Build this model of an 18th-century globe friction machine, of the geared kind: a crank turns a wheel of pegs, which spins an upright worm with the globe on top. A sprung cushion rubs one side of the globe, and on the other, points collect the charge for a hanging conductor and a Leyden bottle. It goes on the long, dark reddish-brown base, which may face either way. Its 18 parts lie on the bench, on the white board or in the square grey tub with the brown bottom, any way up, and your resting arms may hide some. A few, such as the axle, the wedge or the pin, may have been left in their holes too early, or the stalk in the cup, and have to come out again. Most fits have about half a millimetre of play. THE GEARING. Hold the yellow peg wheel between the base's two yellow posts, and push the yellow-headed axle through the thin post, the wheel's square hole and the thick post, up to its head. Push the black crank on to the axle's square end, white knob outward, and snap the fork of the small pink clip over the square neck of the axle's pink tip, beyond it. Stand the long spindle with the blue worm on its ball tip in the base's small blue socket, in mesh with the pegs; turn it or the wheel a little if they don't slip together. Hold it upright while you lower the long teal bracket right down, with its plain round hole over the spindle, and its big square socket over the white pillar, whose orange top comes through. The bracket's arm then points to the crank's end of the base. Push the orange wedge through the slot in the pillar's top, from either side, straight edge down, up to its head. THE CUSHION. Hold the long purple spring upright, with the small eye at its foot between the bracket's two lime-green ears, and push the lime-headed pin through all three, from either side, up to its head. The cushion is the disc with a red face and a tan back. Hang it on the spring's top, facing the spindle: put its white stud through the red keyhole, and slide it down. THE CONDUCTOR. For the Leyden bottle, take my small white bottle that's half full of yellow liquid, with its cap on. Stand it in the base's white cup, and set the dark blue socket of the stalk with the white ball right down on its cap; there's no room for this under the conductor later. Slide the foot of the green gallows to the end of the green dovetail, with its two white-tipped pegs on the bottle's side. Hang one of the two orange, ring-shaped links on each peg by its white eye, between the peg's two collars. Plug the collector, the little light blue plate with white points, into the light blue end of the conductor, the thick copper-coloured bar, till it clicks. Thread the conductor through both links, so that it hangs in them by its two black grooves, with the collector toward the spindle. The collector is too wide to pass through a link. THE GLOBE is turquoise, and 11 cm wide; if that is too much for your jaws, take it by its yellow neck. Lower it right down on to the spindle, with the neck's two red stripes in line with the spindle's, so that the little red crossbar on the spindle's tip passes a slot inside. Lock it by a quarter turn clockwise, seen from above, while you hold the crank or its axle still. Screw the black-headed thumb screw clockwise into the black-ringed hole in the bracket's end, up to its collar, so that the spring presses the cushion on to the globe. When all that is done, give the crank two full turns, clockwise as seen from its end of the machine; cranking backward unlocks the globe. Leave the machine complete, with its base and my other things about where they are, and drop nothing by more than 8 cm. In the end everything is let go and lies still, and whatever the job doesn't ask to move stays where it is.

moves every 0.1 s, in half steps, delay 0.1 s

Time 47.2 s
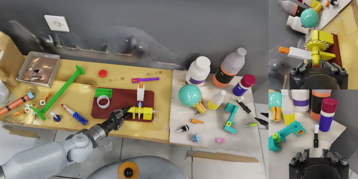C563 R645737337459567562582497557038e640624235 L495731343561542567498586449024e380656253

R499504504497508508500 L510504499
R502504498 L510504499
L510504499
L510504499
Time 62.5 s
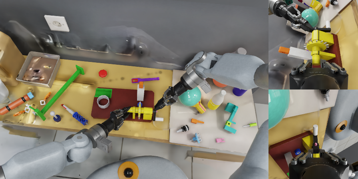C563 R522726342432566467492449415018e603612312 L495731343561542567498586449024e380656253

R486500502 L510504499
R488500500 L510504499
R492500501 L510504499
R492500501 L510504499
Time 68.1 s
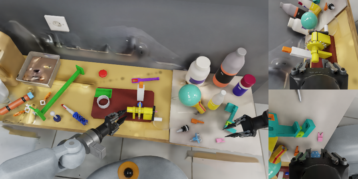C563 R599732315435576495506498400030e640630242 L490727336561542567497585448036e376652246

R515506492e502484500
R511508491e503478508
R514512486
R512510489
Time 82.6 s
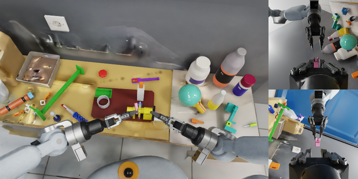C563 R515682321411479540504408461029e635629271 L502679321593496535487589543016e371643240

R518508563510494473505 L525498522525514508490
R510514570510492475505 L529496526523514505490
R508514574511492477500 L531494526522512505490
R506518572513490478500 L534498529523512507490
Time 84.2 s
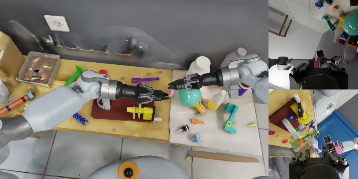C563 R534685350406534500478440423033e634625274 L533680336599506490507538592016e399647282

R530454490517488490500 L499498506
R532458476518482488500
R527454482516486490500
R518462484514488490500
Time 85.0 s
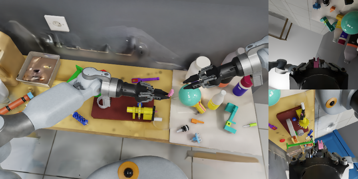C563 R545672344413549491486459410033e637622267 L533680337599508489508535593016e400646283

R501490492504496499500
R499492490
R497490490502498498500
R497494490
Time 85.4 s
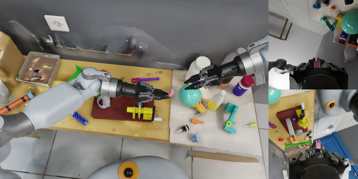C563 R545670342414550490488462408033e637621266 L533680337599508489508535593016e400646283

R497492492502496498500
R499494492
R497492494
R497496494
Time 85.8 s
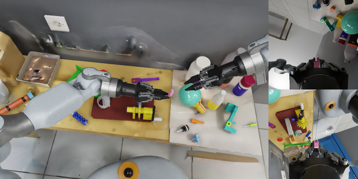C563 R545669340415551489489463408033e637621265 L533680337599508489508535593016e400646283

hold
hold
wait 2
R488508498504500499500
R474516496505502497500
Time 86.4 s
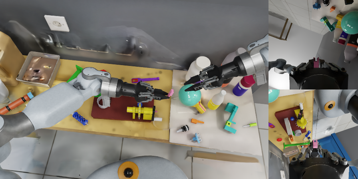C563 R544669340415552490489464407033e637621265 L533680337599508489508535593016e400646283

R465520489
R467522487500500498500
R479516491
R483512492
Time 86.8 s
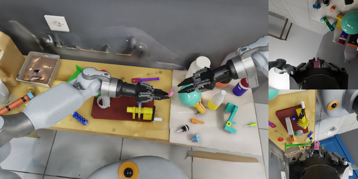C563 R538672340416553492487466407033e637621265 L533680337599508489508535593016e400646283

R482514496
R481514493
R489510494
R491508495
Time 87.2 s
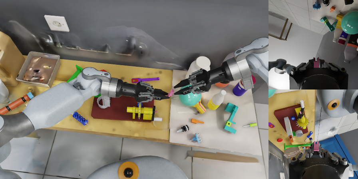C563 R536674339416553492487466407033e637621265 L533680337599508489508535593016e400646283

R490508497
R489510494
R490510497
R488508496
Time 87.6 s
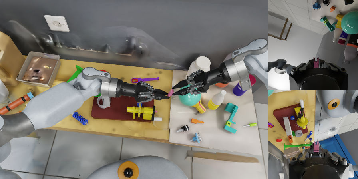C563 R534675339416553492487466407033e637621266 L533680337599508489508535593017e400646283

R488508496
R493506495500500500467
R497504495500500500467
R501502496500500500479
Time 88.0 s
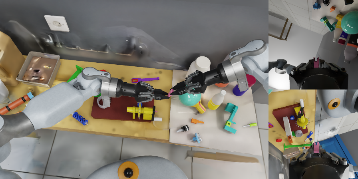C563 R532676339416553492487466407019e637622267 L533680337599508489508535593017e400646283

R500504498500500500485
R500504498500500500485
R500504500500500500485
R500502500
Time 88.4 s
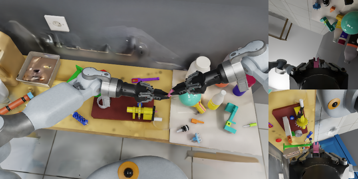C563 R532676338416553492487466407017e637622266 L533680337599508489508535593017e400646283

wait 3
L502498502498500500514
L502498502498500500513
L502498500500500500511
hold
hold
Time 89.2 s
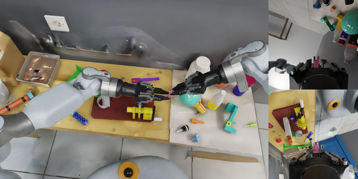C563 R532677338416554493487466407017e637622266 L533680337599507489508536593028e400646283

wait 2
L486498502
L471498504
L454498510
L448498511
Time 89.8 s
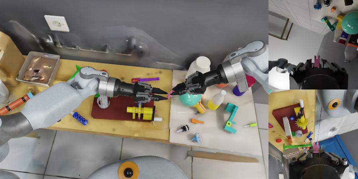C563 R532676338416553492487466407017e637622266 L529679337599507488509536593028e399645282

L446498511
L448498511
R501508510496496497490 L468500510
R503518521494490497490 L487502506
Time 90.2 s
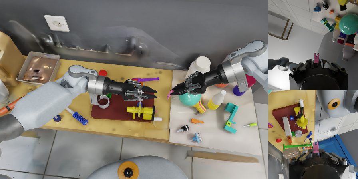C563 R532677338416554491488466407017e636622268 L520678338599507488508535593028e395644280

R493540533493486495490 L496502501
R487558537489486492490 L496502501
R487546524491490495490 L496502501
R494552517493492491490 L496502501
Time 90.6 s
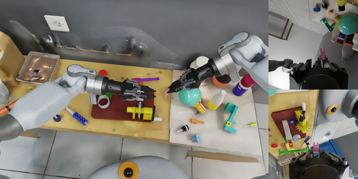C563 R530683343419555480496461408017e631624281 L520678339599508488508535593028e395643279

R494566511493490489490
R489568507491488489490
R498572502493494489490
R502574498495498489490
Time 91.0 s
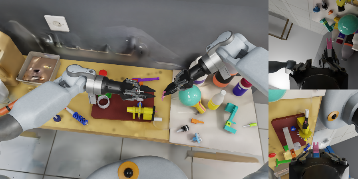C563 R528695345425560472500457410017e625626291 L519678339599508489508535593028e394643279

R507574495496500487490
R501566496497500490490
R498556498499502492490
R498550498499502494490
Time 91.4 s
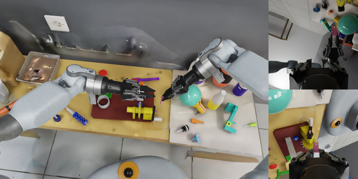C563 R528708345429564471497456410017e622628294 L519678339599508489508535593028e394643279

R498540498499502494490
R500526498
R498520498
R496522497500502498490
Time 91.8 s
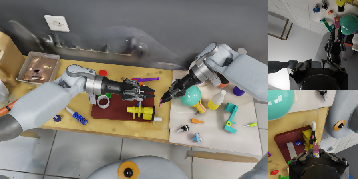C563 R527714345431566471494456410016e620630296 L519678339599508489508536593028e394643279

R496522497
R497518494498502498490
R497516495
R497514495500500498490
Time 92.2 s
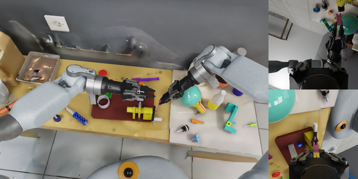C563 R527717345431567473493456411016e620631296 L519678339599508489508536593028e394643279

R497514495
R497514495498500498490
R499512496
R500508498
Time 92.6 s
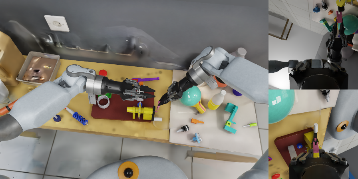C563 R526719345432568472492456411016e620631297 L519678339599508489508536593028e394643279

R504506501
R502506498
R502506498
R502506498
hold
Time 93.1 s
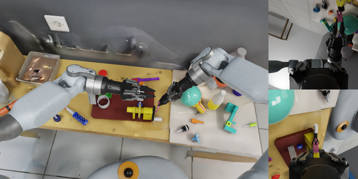C563 R526720345432568472492456411016e619631297 L519678339599508489508536593028e394643279

hold
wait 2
R498504500502500500490
R494506497
R495504495
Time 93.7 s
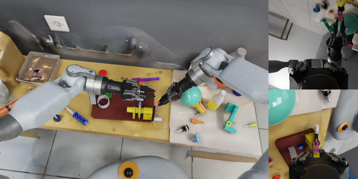C563 R526721345432568473491456410016e619631297 L519678339599508489508536593028e394643279

R495504495
R493504495502500500490
R495504495
R493500495
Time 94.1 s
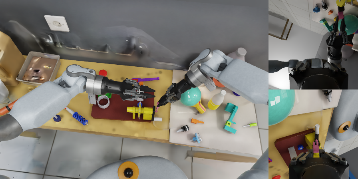C563 R525722344432569474491457410016e619632297 L519678339599508489508536593028e394643279

R492500499
R492500497
R494498497
R496498497
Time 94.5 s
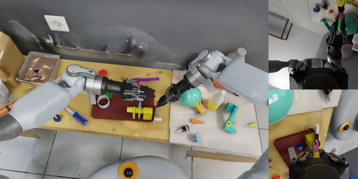C563 R524722344432569474491457410016e619632297 L519678339599508489508536593028e394643279

R496498497
R496498497
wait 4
R500496500
R500494500502500502490
R500496502
